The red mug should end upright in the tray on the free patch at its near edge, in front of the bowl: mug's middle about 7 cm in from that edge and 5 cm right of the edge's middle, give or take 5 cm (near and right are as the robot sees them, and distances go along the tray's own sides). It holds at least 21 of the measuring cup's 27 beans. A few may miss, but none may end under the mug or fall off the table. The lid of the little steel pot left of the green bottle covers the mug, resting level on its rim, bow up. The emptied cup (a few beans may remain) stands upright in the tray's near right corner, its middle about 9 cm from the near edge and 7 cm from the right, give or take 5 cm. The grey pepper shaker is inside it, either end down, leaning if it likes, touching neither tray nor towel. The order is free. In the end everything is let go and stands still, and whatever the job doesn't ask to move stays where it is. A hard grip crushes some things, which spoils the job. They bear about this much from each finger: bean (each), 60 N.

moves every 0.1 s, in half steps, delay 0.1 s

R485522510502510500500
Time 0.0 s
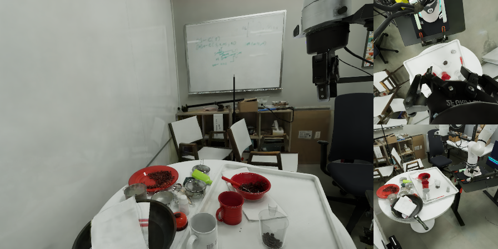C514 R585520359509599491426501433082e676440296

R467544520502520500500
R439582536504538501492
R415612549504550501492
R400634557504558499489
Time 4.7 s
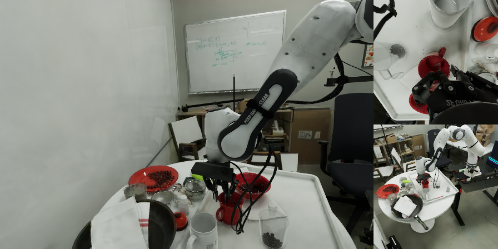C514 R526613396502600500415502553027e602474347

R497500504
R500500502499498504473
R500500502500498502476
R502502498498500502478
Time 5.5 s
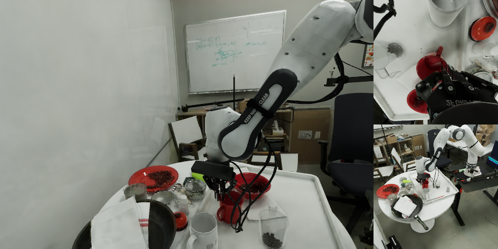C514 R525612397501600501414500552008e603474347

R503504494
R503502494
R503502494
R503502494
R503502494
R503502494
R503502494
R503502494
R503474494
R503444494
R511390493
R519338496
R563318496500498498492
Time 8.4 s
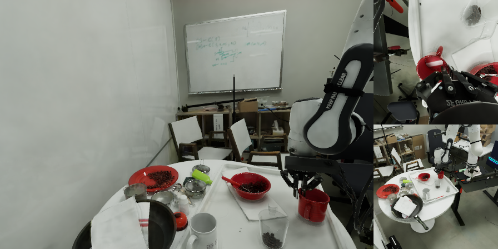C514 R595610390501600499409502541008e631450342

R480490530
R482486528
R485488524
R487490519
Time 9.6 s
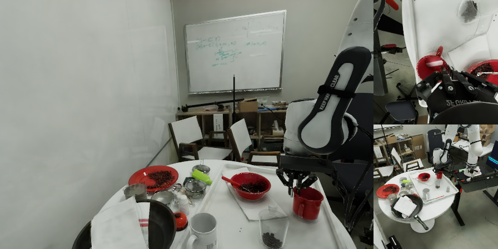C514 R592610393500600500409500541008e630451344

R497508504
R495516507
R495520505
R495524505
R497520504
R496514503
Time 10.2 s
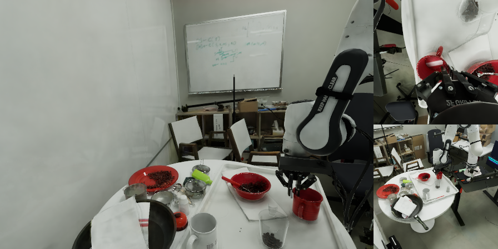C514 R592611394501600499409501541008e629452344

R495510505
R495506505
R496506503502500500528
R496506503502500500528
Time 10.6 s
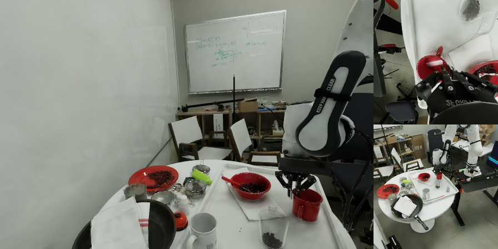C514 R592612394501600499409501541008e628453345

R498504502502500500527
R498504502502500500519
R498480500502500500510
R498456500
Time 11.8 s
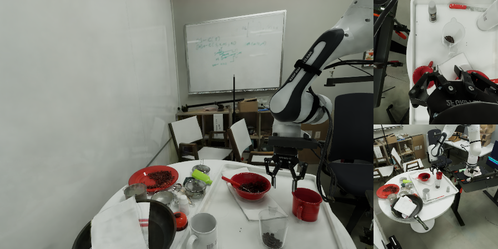C514 R578599387484593466409500542051e634451346

R444506478455498518500
R456506484464498513500
R473502490477500509500
R485498494485500504500
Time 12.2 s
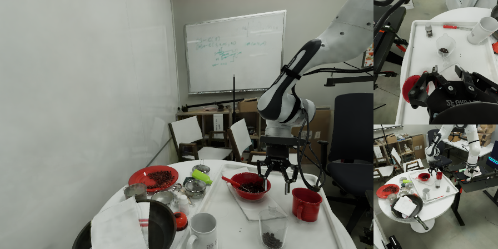C514 R570600384476581447409500541054e633457355

R495494495492500501500
R499490494
R501490492
R501490492
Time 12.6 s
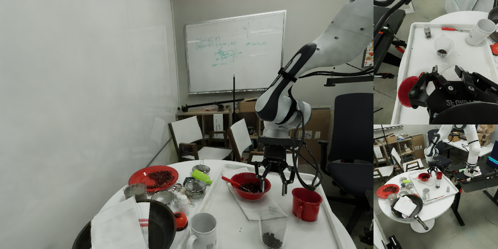C514 R569601384475580445409499541054e632458357

R503492494
R503494496
R502496498
hold
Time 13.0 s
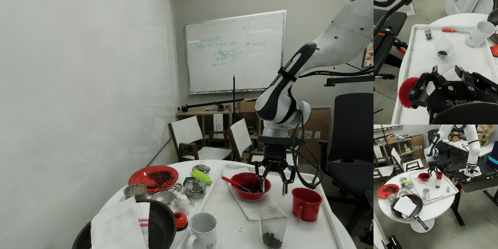C514 R569600384475579444409500541054e633458357

hold
hold
R492522485
R484546472500498500500
R479562461
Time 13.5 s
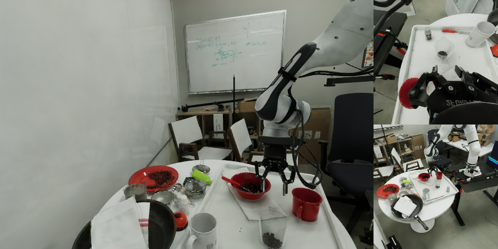C514 R568600383475578443409500541054e632459357

R479574459
R484568468
R489556476
R495538489506500501500
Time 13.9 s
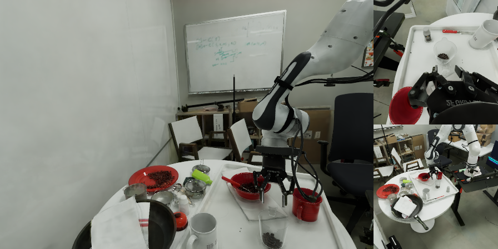C514 R565607377476577441409502541054e630462360

R498524498508498501500
R502516502508498501493
R502512502508498501493
R502512502508498501492
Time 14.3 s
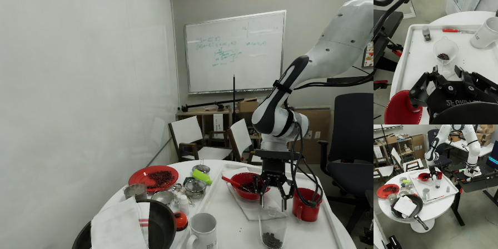C514 R565609376476577441409502541050e629463361

R502512502508498501500
R502512502506498501493
R502510502506498501495
R504506501506498501460
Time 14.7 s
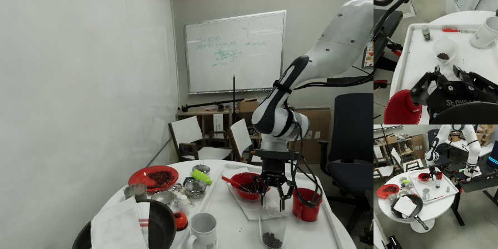C514 R565610376475578442409502541039e629463360

R504502501504498501460
R506500501502498500464
R506498503502500500472
R508498503502500500474
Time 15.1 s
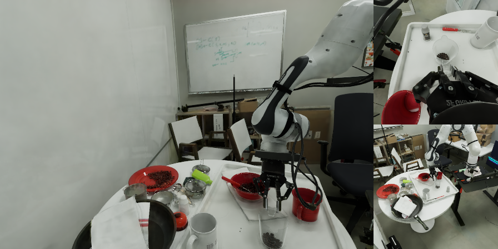C514 R564610376475578443409501541025e628463360

R508498503502500500474
R508498503502500500474
R508498503
R508498503
R506498503
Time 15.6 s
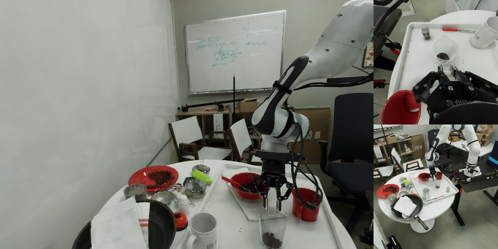C514 R565610376475578443409500541025e628463360

R504498501
hold
hold
hold
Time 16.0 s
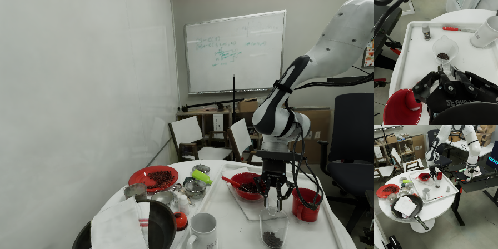C514 R565610377475579444409500541025e629462359

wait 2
R500470500502500498490
R500440500506500497490
R511382506517502490490
R523334509524506483490
R560320518536516471490
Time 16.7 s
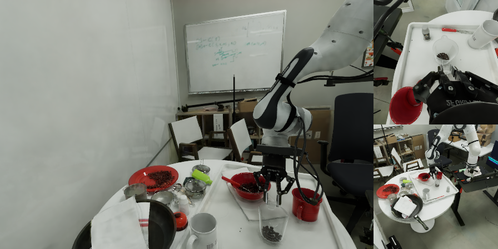C514 R565603378475582448409499541025e631457354

R594322523543524463490
R622358524546530458490
R638396526548536456490
R637430528548540456490
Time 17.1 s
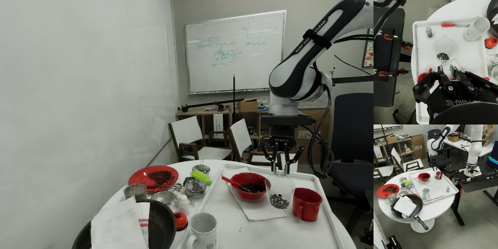C514 R578577384487595472415504552025e643442330

R633448530548542456490
R623458531548542458490
R619458534550542458490
R610462535550542458490
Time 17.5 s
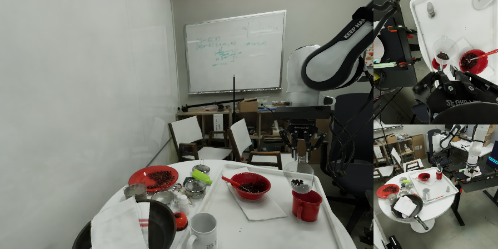C514 R594571388503600492426508567025e652438316

R604466534552542457490
R593482533550540454490
R585496531547538450490
R569514529539536449490
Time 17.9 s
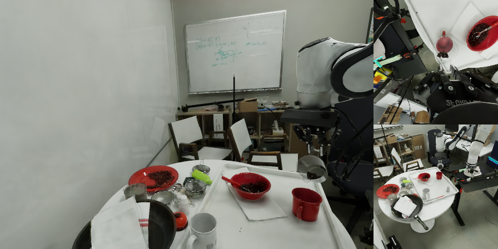C514 R608567391525596514442503581025e655438308

R552528531535532450490
R530532532526526459490
R513532536518520468490
R499520536511514479490
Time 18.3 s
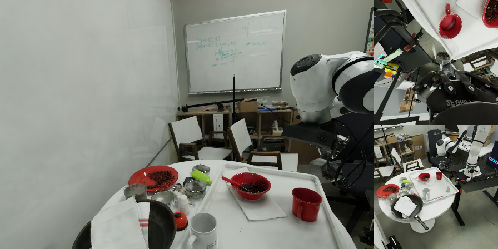C514 R617570392548584524454501589025e651438311

R493510535508508489490
R492502533505504493490
R494498529505502495490
R497496526505502495490
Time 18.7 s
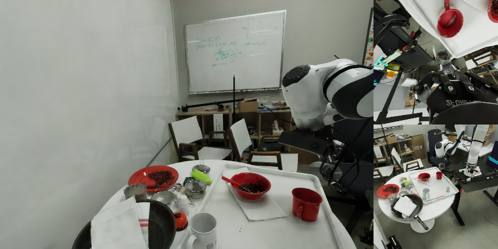C514 R618573393553582524458501591025e648439317

R497496526505502495490
R495498522
R496502514
R497502508
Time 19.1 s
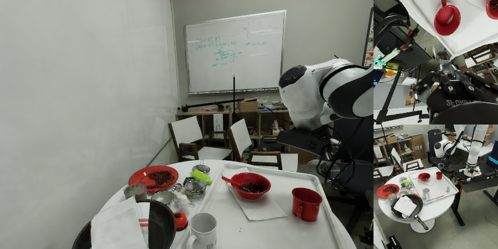C514 R617572396555580525458500591025e647439319

hold
hold
hold
R503498496
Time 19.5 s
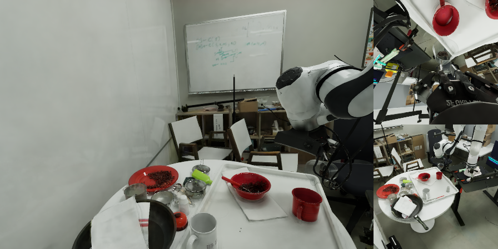C514 R617572396555580525459500591025e646439321

R503498496
R502498498
R502498498
R502498498
R502498498
R502498498
R493498495503500492490
R485498492508500483490
R464502485514500468490
R442508482518500458490
R428520482518500454490
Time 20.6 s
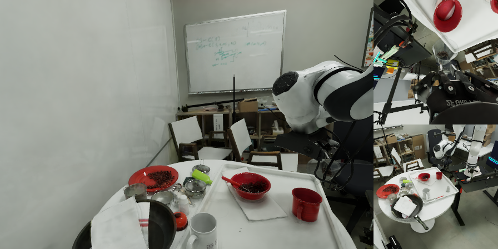C514 R616570394565569531458499591025e642441325

R423530484518502454490
R431536489516504458490
R439538490513504461490
R445536491511504463490
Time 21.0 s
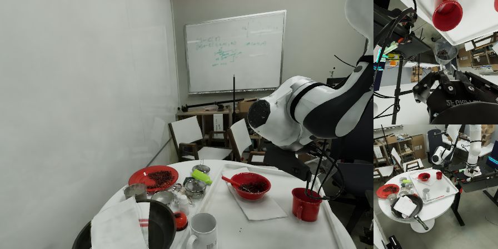C514 R607570391578549538457498590025e630448337

R449532489511504463490e390588556
R451530489511504463490e385590533
R453530490513504461490
R457528488513504465490
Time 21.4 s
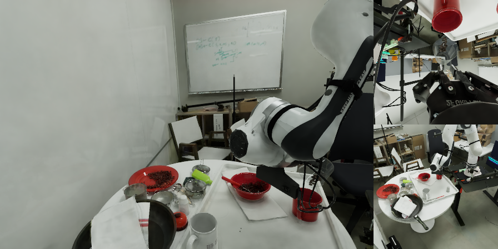C514 R602572390585534541457499590025e619457343

R463528489510504471490
R475522491507506481490
R487518492502508488490
R495512493499508494490
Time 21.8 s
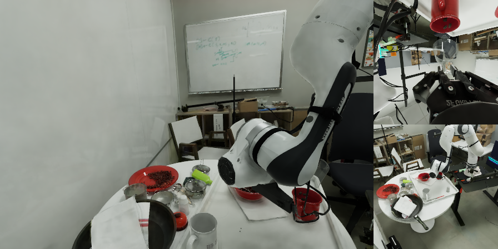C514 R597575389588520544455499589025e607466342

R499510494499508496490
R499508492496508497490
R499510490496508497490
R499510490496506497490
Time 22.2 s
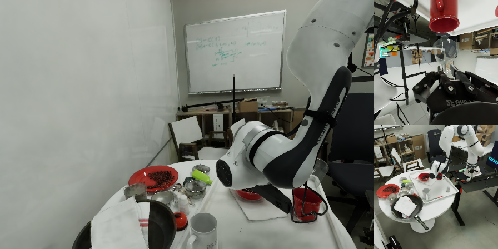C514 R597575389589519542457498590025e605467342

R499508494
R498504498
hold
hold
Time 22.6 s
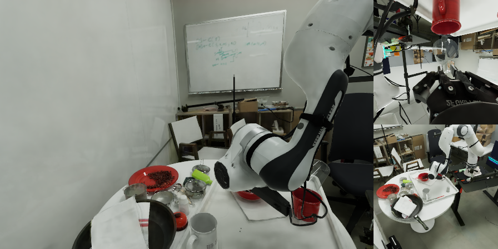C514 R597576388589519540459499591025e604468342

hold
hold
hold
hold
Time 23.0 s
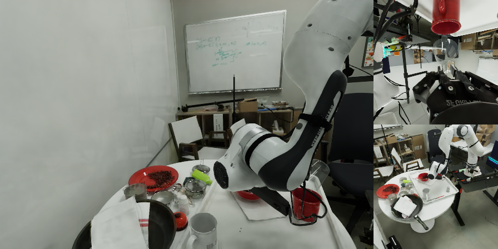C514 R597576388590519540459500591025e604469342

R505496509492496503490
R510492519483490504490
R515490540466482510490
R522486559451474516490
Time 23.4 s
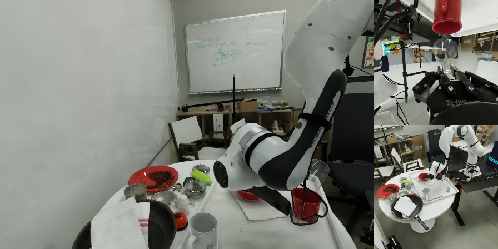C514 R596576389589521540457507590025e607466342

R530484577439466520490e604404480
R537482584432462523490e618398475
R539484586428458525490
R539488584428456525490
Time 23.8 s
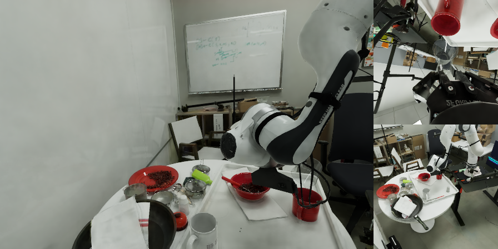C514 R598576400582540541447528580025e615459342

R538498582428456525490
R534506579428456523490
R530518575426456522490
R525526568426458522490
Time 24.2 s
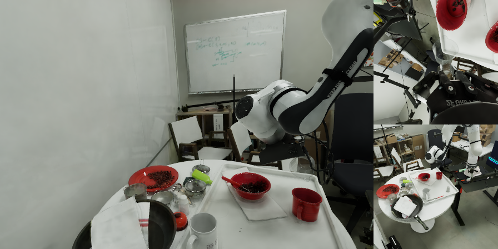C514 R603575414569563536429547553025e629451342

R522534565426460522490
R515538569426460522490
R509546572426460522490
R504556575426460522490
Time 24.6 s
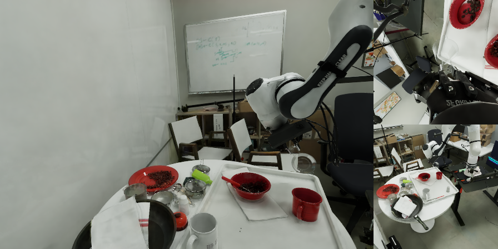C514 R608579425555582516416553513025e636451347

R500568577426462522490
R496576576426462522490
R494576572424464522490
R493574568423464520490
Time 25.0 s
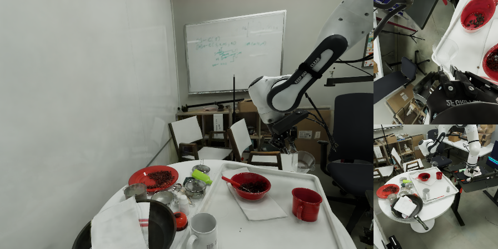C514 R611586435545589494412543477025e638459360

R488576561423466520490
R486580557422466522490e484668621
R482586546429470521490e478680608
R481590538435472520490
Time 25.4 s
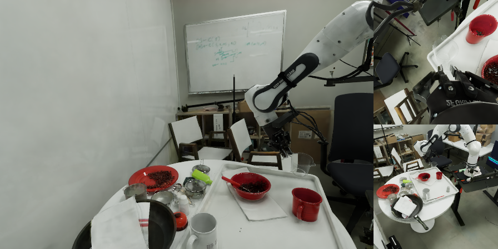C514 R611595441541585467417520448025e637477374

R482582528450480513490
R481572520462486511490
R482548516479494507490
R484526514490498503490
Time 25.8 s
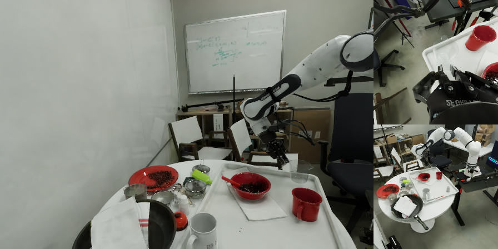C514 R610606443540578452422501437025e635495383

R486508512
R490498511
R493498507
R497500506
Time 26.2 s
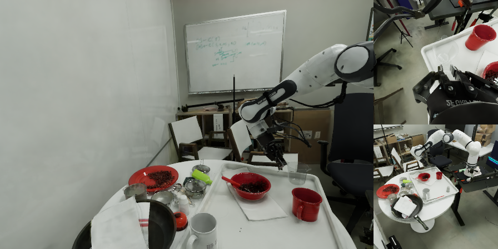C514 R609607444540577451423500436025e633500384

R499504504
R500506502
R500504500
hold
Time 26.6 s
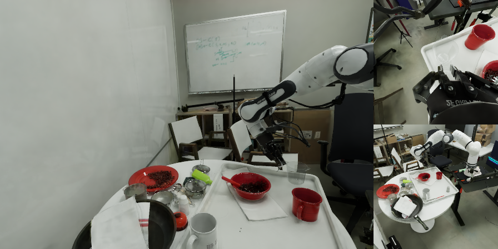C514 R609607445540577451423499437025e633502384

hold
hold
R504498501
R504498501
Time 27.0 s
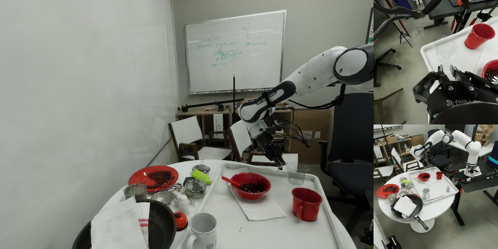C514 R608607445540577450422500437025e633502384

R504498501
R504498501
hold
hold
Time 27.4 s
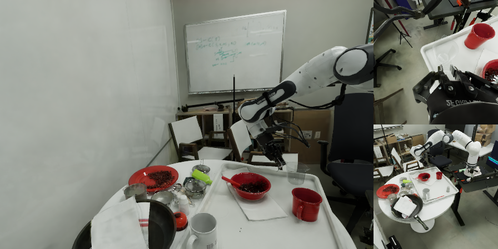C514 R609607445539577450422500438025e633502385

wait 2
R500508500502500502490
R499516504504500503490
R499520504
R497524504
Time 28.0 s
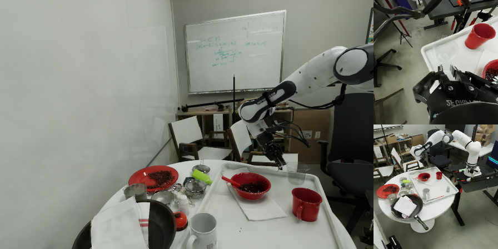C514 R609607445540577451422500438025e633502385

R497522504
R497518504
R497516506
R497514506
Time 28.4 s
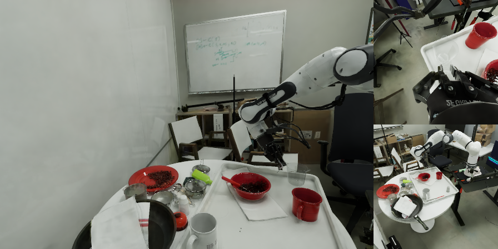C514 R609608445540577451422500438025e633502385

R497512506504500503524
R497510504504500503524
R500506502502500502524
R500502500502500502518
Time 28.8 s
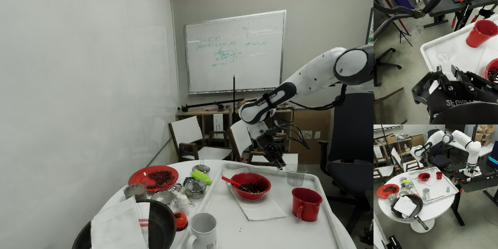C514 R609610445539578452422500438036e633502385

R490476511500500500509
R481452524
R444426529503498504500
R411408531507498507500
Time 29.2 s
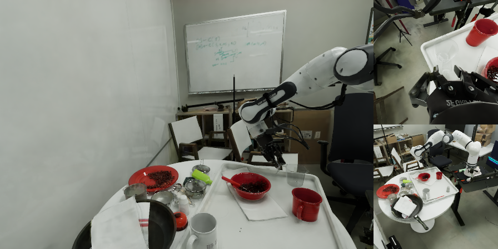C514 R607607448538580453422500438049e633502384

R370426509514496514492
R343448485520496517492
R329472467523496521489
R328484457525498524495
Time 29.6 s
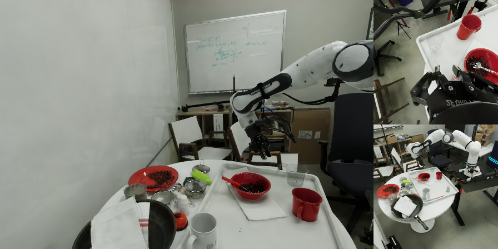C514 R585599450531588463423500436040e628499382

R335492452525498524493
R341492451525498524500
R345496451527498524494
R347500451527498524500e457456458
